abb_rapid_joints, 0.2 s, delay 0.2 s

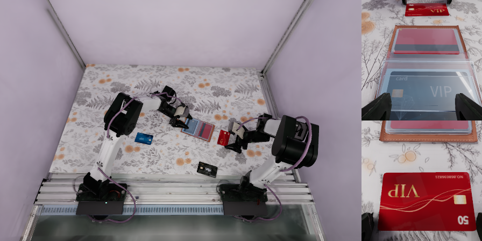R joints -20 99 40 -33 -43 -92, 260 -280 14, 22 64 -74, 94 -34 -1, 92. L joints -31 141 95 -25 62 68, 348 -72 22, -31 -85 -43, -94 35 0, 59. Camera -110 4 850, 49 -4 -87, 0 -100 4
T_ROB_R: MoveAbsJ [-19.7,99.5,40.2,-32.6,-42.9,-91.6], vmax, fine, tool0;
T_ROB_R: g_MoveTo 92.0;
T_ROB_L: MoveAbsJ [-30.8,140.6,95.3,-25.1,62.4,68.4], vmax, fine, tool0;
T_ROB_L: g_MoveTo 58.6;

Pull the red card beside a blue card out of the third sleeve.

T_ROB_R: MoveAbsJ [-19.7,93.8,42.9,-40.4,-42.2,-91.5], vmax, fine, tool0;
T_ROB_R: g_MoveTo 93.2;
T_ROB_L: MoveAbsJ [-30.9,140.7,95.0,-25.5,60.5,68.3], vmax, fine, tool0;
T_ROB_L: g_MoveTo 58.0;
